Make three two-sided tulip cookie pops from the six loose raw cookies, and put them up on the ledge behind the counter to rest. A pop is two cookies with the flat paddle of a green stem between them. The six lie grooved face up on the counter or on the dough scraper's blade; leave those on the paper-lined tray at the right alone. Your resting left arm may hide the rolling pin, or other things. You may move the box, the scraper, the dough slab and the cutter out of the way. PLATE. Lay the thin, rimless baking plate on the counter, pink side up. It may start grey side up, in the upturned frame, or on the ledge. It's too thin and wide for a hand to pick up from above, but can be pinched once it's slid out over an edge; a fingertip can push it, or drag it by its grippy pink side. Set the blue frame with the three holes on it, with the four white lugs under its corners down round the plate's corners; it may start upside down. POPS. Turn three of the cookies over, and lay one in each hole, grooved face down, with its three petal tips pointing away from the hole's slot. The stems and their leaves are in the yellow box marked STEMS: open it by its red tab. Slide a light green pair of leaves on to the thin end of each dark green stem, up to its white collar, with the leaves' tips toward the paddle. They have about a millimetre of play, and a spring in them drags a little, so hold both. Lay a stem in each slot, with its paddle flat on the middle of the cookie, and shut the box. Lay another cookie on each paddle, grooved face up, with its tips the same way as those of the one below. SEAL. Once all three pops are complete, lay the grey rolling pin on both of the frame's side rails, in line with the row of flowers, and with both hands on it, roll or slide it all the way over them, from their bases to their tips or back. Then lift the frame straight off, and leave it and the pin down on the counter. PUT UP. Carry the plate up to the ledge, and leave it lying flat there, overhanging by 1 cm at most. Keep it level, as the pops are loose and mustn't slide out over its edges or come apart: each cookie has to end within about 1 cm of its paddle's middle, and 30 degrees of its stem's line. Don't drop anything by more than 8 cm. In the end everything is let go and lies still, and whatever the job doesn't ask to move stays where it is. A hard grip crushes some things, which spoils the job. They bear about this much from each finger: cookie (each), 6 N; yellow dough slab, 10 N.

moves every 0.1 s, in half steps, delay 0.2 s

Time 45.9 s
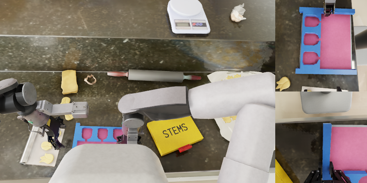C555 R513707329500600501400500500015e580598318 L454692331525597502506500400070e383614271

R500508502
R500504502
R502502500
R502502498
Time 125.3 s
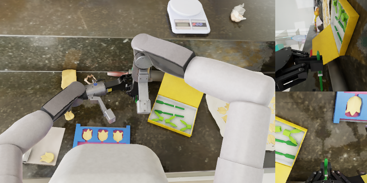C555 R519690373499600504400500494006e574597320 L522688397593500536498600505030e426662308

hold
L500500500500500500470
L500500500500500500470
L500500500500500500482
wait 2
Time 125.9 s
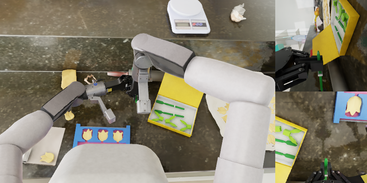C555 R519690373499600504400500494006e573597320 L522688397593500536498600505002e426662308

hold
R500500500500500500518
R500500500500500500518
R500500500500500500514
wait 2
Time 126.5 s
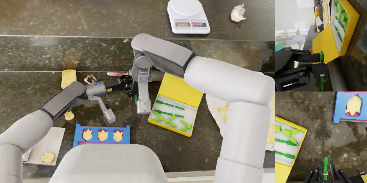C555 R519690373499600504400500494022e573597320 L522688397593500536498600505002e426662308

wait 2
R501482494
R499464490
R513474489500484500500
R523496488500468500500
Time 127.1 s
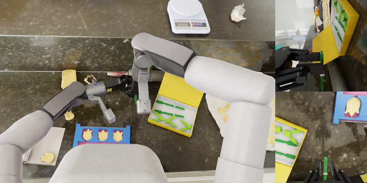C555 R519688372500600503400500495023e574597319 L522688397593500536498600505002e426662308

R532510485498464500500
R528512483498464500500
R528512485498466502500
R526512483498464502500
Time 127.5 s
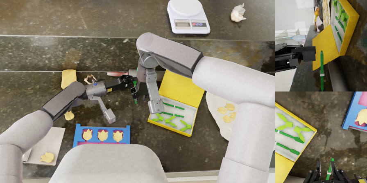C555 R524687370500600504404501473023e579596318 L522688397593500536498600505002e426662308

R528514483498464502500
R526514481496464502500
R526514483496466502500
R540508484498462496500
